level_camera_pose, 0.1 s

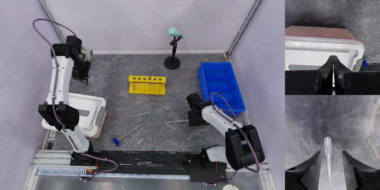R 246 942 366, 22 96 18, 4 17 -98, 37. L -312 720 497, 2 97 24, 99 0 -10, 0. Camera 967, -3 87 50, 100 4 0
R562735341522596518504517402037 L422680374502597524599500490000

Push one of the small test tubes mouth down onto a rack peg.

R560738343521596520504520402037
